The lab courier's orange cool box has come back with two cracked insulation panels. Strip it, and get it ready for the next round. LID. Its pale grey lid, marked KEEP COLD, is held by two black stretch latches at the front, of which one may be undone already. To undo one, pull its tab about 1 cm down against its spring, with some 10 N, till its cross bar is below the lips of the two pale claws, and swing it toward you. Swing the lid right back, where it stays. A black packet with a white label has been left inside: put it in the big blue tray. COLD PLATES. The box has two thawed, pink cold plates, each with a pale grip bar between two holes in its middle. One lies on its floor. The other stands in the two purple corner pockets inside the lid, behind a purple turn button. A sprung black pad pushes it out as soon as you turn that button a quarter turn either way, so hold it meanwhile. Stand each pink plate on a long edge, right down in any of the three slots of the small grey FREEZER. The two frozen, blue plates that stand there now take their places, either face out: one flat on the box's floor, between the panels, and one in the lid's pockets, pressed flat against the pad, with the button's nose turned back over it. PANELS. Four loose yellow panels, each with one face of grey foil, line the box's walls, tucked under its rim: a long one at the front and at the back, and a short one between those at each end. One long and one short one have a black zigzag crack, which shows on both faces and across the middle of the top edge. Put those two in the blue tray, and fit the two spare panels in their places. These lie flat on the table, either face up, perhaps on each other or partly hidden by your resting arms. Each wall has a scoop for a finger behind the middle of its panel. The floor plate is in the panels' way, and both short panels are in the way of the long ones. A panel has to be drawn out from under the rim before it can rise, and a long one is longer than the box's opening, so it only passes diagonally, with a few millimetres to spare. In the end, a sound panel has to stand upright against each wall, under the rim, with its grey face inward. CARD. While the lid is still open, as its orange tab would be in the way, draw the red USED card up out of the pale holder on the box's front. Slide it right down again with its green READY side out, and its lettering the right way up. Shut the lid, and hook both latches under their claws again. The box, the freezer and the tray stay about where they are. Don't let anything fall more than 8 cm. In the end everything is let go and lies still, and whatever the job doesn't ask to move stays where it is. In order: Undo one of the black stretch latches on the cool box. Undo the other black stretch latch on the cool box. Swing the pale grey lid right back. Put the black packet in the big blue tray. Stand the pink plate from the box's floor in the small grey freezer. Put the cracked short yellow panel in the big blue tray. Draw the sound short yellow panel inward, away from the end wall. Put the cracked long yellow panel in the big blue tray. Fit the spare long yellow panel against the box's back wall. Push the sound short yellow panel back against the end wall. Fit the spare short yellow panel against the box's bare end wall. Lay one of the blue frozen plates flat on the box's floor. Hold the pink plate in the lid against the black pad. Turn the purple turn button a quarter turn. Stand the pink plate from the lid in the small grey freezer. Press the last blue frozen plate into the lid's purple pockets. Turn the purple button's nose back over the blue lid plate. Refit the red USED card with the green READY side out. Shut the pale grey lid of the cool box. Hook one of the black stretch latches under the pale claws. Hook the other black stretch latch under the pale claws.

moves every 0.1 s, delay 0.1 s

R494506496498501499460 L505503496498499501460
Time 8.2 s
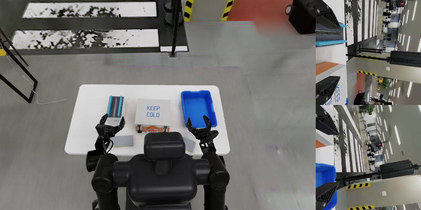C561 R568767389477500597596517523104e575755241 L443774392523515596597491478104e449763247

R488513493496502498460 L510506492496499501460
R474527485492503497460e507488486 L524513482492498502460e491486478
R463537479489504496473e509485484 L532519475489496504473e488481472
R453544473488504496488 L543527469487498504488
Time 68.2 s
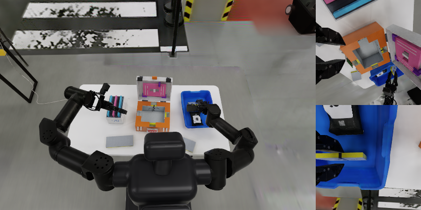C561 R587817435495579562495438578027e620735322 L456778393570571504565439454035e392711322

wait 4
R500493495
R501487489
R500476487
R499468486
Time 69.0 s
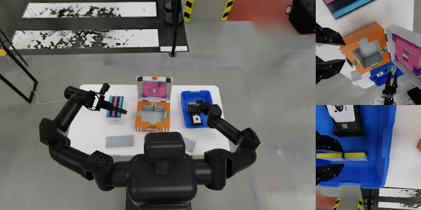C561 R588814432496579561495439579027e623732320 L456778393570571504565439454035e392711322

R497452490500499500500
R495442491500498499500
R482452493499490496500
R470472490497483493500
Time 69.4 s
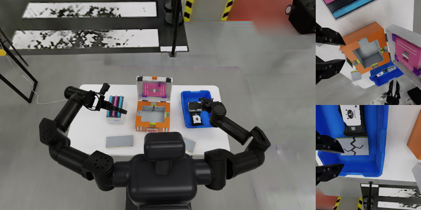C561 R585793426494580559488441580027e629724318 L456778393570571504565439454035e392711322

R463491487494478491500
R460499488493476490500
R459501489493476489500
R460501489494476489500
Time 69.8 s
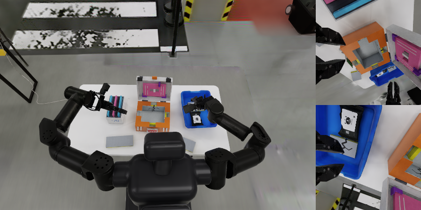C561 R571791421489587549457451576027e628722322 L456778393570571504565439454035e392711322

R460501489494476490500e483507521
R461501488493476489500e479507524
R460500490493476490500
R460500491493476490500
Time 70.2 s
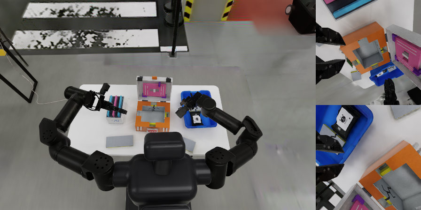C561 R553792415488593534425469559027e620724332 L456778393570571504565439454035e392711322

R461501490493476489500
R461501489494476489500
R461501489494476489500
R461501489493476489500
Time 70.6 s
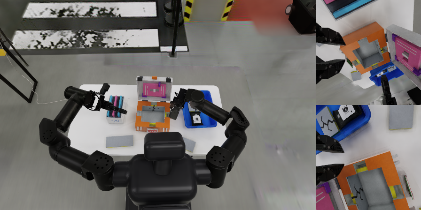C561 R534793408494598519404489525027e604723345 L456778393570571504565439454035e392711322

R470511493494482492500
R479522497496487494500
R492527498498494496500
R498524500
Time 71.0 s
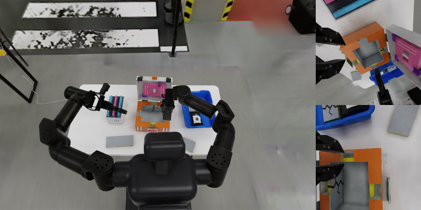C561 R525799406500599512400499505027e592722352 L456778393570571504565439454035e392711322

R502514500
R500505499
hold
hold
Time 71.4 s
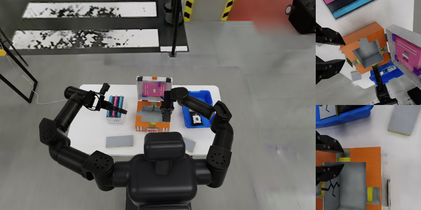C561 R525803406501599512400500505027e590724353 L456778393570571504565439454035e392711322

R499505500
R498509501
R498514500500499500500
R498517500
R498518499
